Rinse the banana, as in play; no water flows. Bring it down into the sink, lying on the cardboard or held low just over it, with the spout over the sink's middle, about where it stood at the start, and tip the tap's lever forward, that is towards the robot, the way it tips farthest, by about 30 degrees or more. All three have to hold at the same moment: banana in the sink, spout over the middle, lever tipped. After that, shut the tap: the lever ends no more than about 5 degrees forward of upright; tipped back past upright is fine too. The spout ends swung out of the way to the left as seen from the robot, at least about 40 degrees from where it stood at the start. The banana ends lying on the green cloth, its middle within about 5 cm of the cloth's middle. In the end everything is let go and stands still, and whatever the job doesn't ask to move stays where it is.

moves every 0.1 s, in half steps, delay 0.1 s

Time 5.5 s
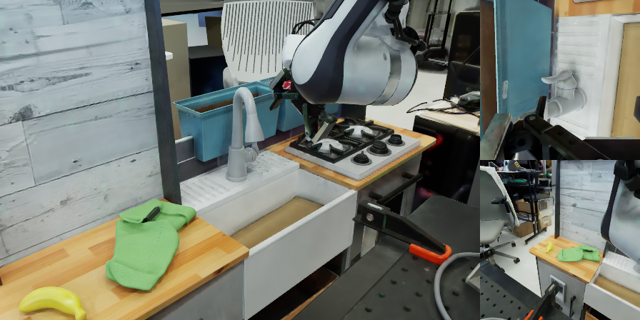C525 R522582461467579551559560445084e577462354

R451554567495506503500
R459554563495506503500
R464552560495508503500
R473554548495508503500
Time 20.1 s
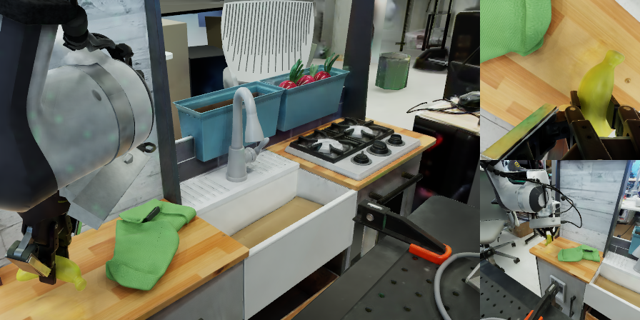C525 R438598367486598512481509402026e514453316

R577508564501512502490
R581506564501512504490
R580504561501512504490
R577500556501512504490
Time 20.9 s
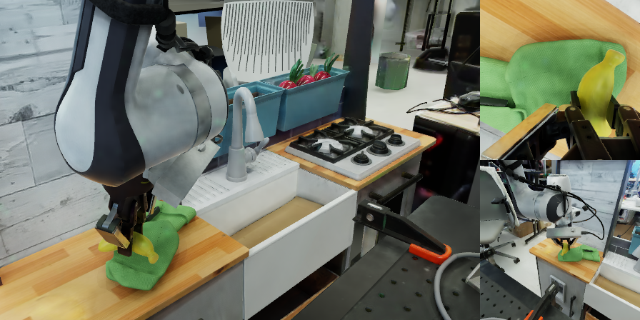C525 R460602387488598514470510405026e522453327

R573490549500512506490
R573490549500512506490
R573490549500512506490
R571490548500512508490
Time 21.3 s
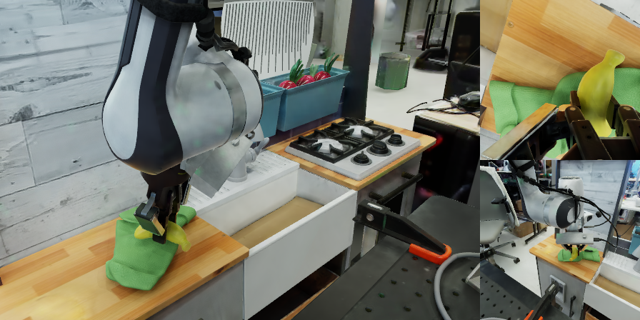C525 R472602396488598515465510407026e527453332

R571490550500512508490
R571490550500512508490
R573490551502512507490
R571492550502512507490
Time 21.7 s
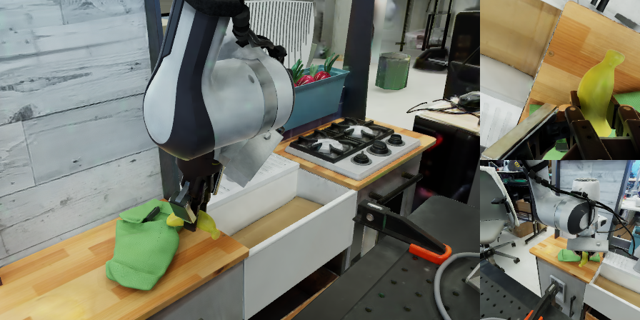C525 R483603405488598516460510409026e534453337

R569494549502512507490
R568496551502512507490
R568496553502512507490
R567498555502514507490
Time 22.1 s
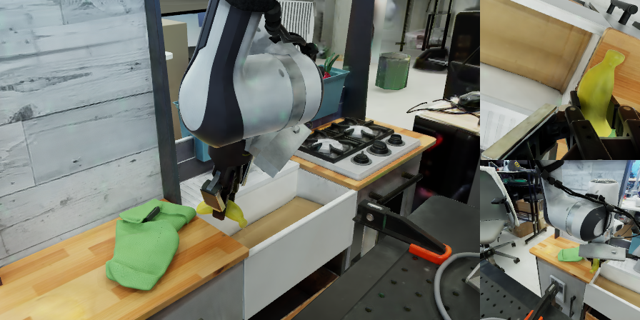C525 R495603413489598517454510412026e540453341

R564500558502514507490
R561508564502514507490
R556514564502514509490
R553526568500516508490
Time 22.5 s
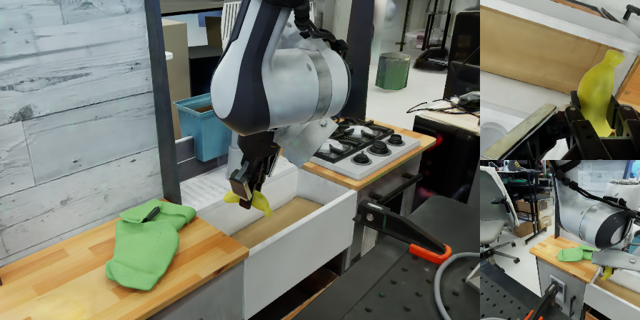C525 R506602421489598518449510415026e547454345

R551536569500518508490
R546544570498520506490
R544550571498520506490
R536558569498518506490
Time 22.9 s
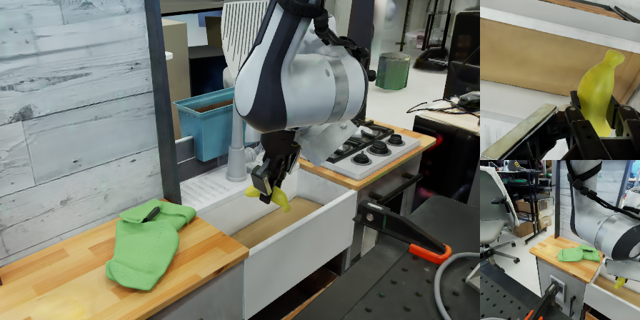C525 R516606430489597519441509420026e552459349

R532564568498518506490
R524576561498514506490
R515582555498512506490
R505566541498508506490
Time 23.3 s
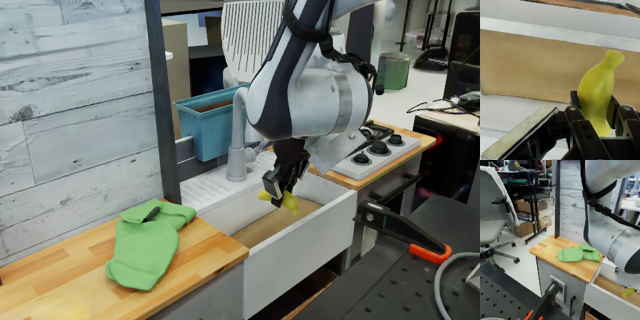C525 R522613438489598519436508424026e555469351

R498564535501506504490
R496560528499504504490
R497556526
R497550524
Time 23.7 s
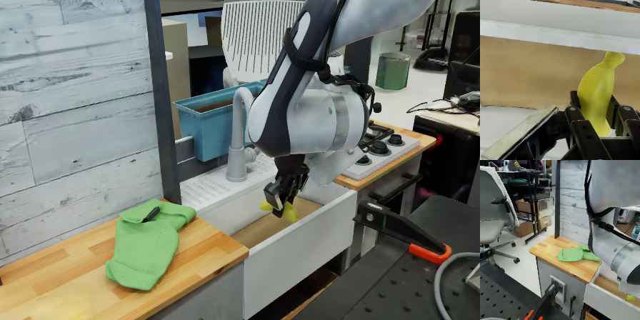C525 R522622442489598519435508425026e556479352

R498538520
R497532516
R498528514
R499526512
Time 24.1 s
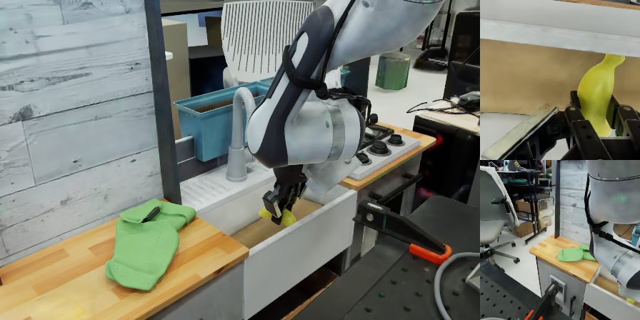C525 R522627443489597519434508425026e556486351

R499526512
R497528510
R497528510
R498522508
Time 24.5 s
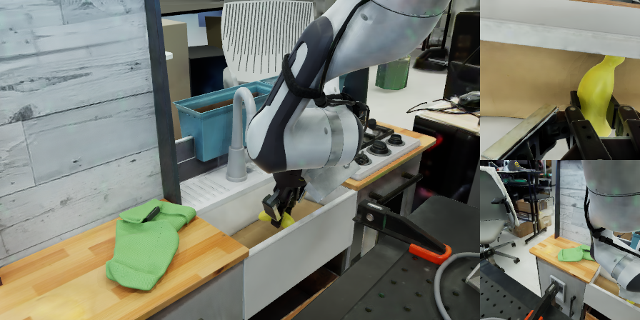C525 R522630444489597519434508425026e556490351

R498516506
R498510506
R497508503
R498506501
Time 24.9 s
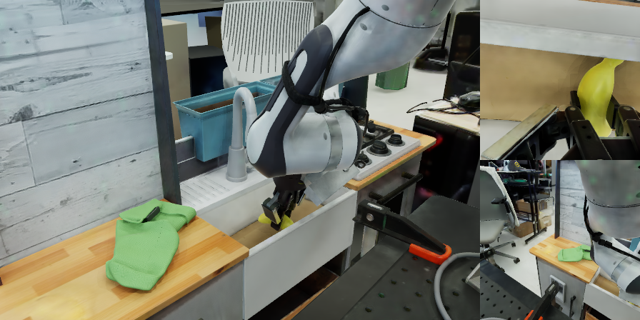C525 R522631445489597520434508425026e556493350

R498506501
R499506502
R500504500
hold
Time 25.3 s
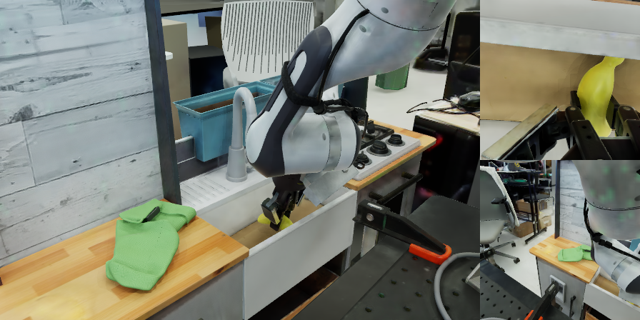C525 R522632445488597519434507426025e556494350

hold
hold
hold
hold
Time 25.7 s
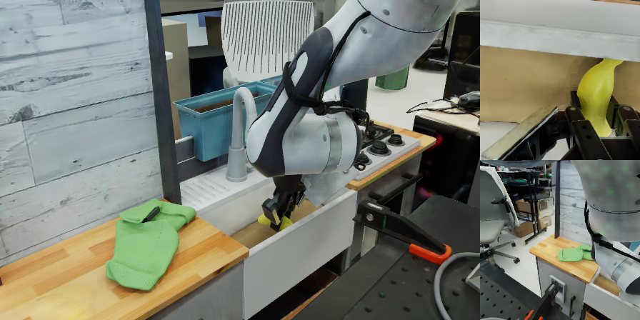C525 R522632445488597519433506426025e557493350

hold
R500470492
R500442485
R501416475
R499396466
R495390453
R493394440
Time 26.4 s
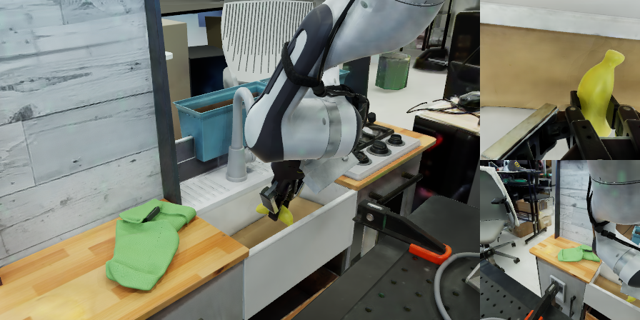C525 R520624445487597519434506425025e556485351

R484404427
R476414418
R467422413
R461428412501506498490
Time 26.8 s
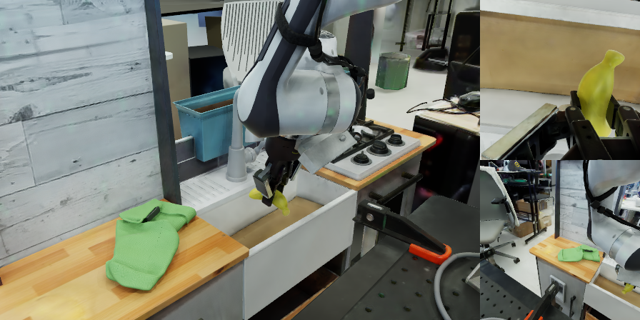C525 R516613439486597518435505424025e554471351

R456434414502506499490
R455438418503508497490
R454446424503508497490
R453450432501508496490
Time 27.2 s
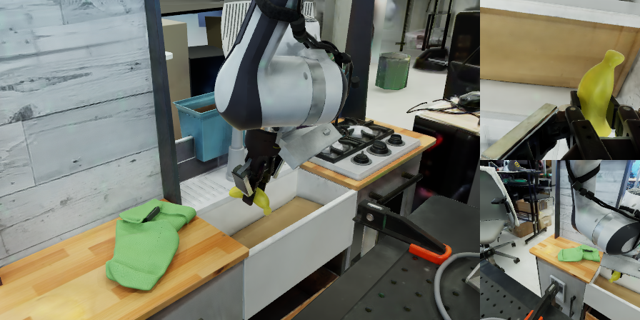C525 R505606429485597517436504424025e549461348

R449456441501508496490
R444462448501508496490
R441468453501508496490
R438474457501506496490
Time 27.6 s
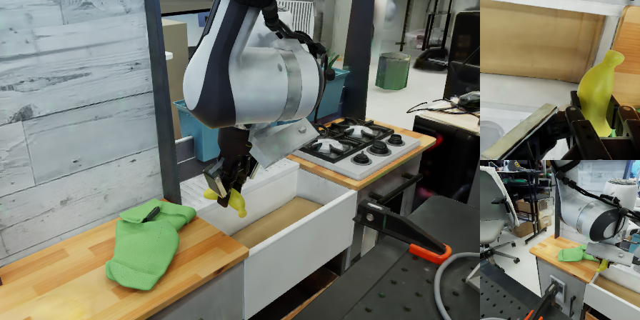C525 R494602420485597516436503424025e542456343

R435478458499506496490
R433478459499508496490
R431478465497508495490
R428478468497508495490
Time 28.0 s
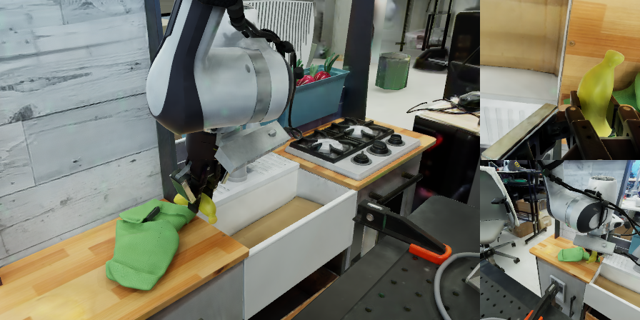C525 R481601413484598515436502423025e535456339

R427480472497506495490
R426484474499506496490
R435500479499508496490
R447516482501508496490
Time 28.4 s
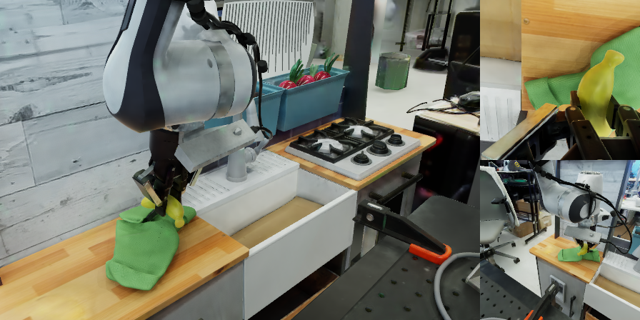C525 R468598407485598513436500423025e529456335

R465538492501508496490
R478556498503508497490
R492556506503508497490
R499548512503508497490
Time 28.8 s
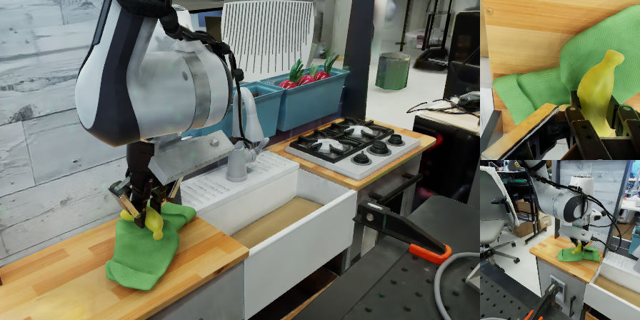C525 R462603403485598511436499423025e525460333

R502530515505506497521
R501512517505506497521
R500502515505506497521
R500498515505506497513
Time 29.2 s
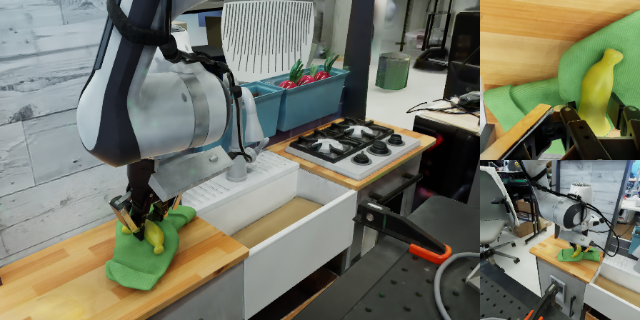C525 R461608403485598511436499424038e524465333

R503498511505506497500
R505498510505506497500
R504500507503506497500
R503500505
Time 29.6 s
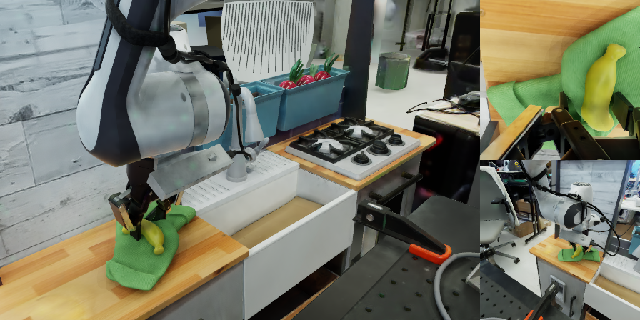C525 R461608404486598512434500425047e524466333

hold
hold
hold
hold
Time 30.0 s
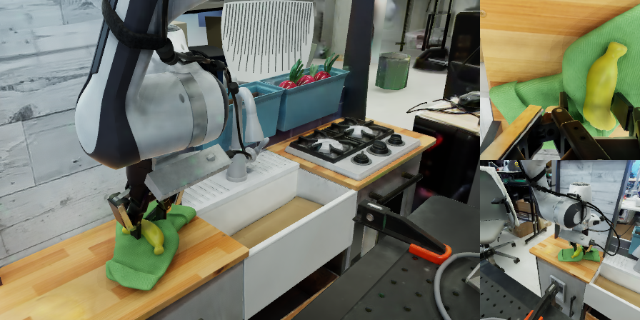C525 R461608405487598514433501426047e523466332

R506472495
R509442492
R521416494
R536398490
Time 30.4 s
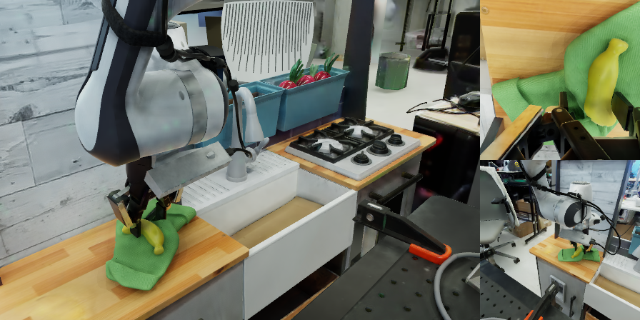C525 R461606406487598514433502426047e523464332

R538416484
R536442477
R529468473
R522482473497496497500
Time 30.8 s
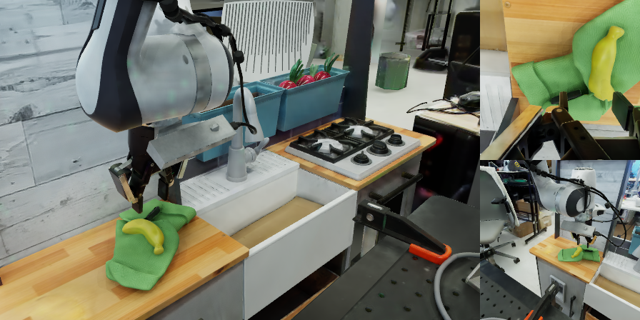C525 R463596407486598515432502427047e525456331

R519488477496496499500
R516486480
R511486484
R507488490
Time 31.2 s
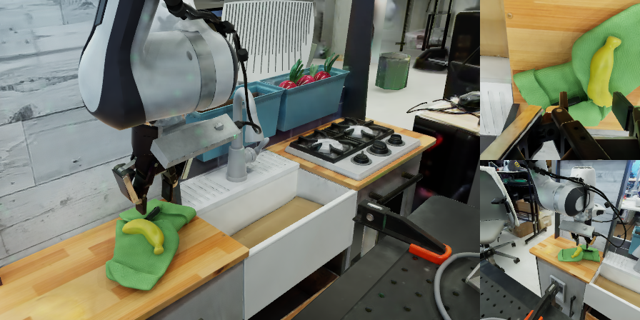C525 R465595405487598514432502427047e525454331

R502492492
R499498496
hold
R497504503
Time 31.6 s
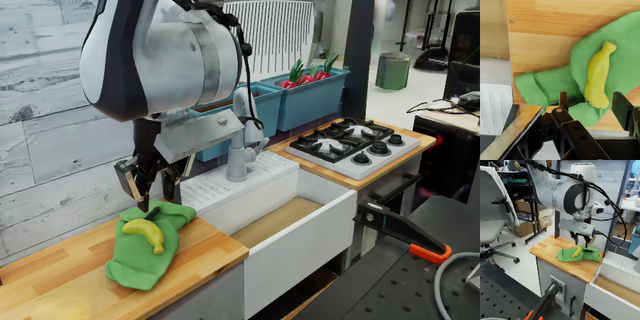C525 R466593404487598513433501426047e526451330

R496504505
R496504505
R496504505
R496504505
R496504505
R496504505
R496504505
R496504505
R497504503
R497504503
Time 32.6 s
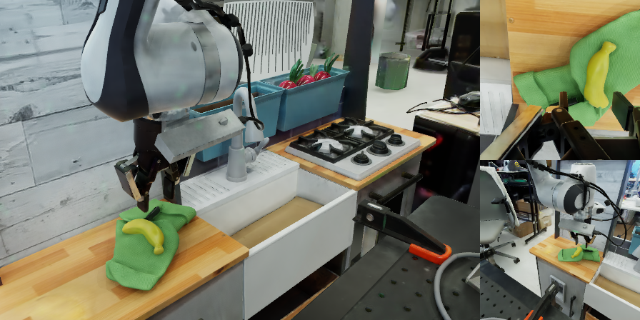C525 R466593404487598513433501425047e527451331

R497504503
R497504503
R497502503
hold
hold
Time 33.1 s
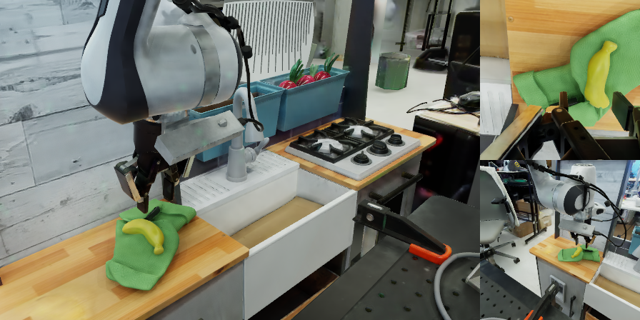C525 R466594404487598513433501425047e527452331

hold
hold
hold
R522500509503484497460
R542500519504470493460
